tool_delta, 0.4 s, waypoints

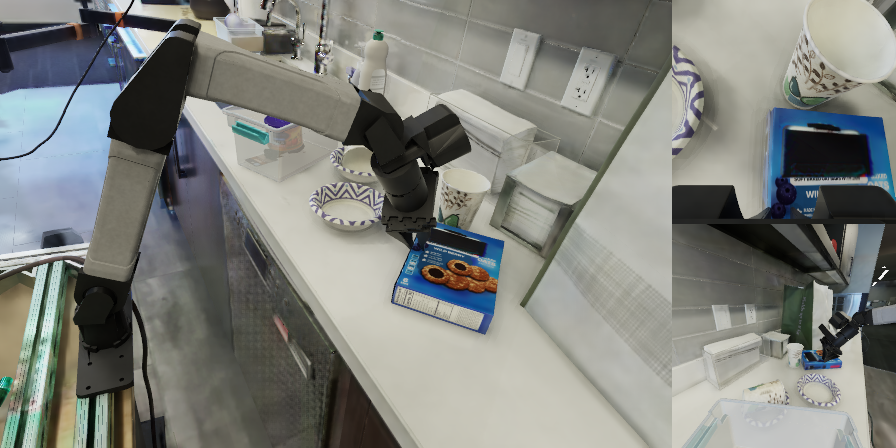R 165 409 559, 42 77 48, 90 -26 -36, 17. Camera 463, 5 56 83, 100 -9 0

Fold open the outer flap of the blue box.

R495494504500499500521
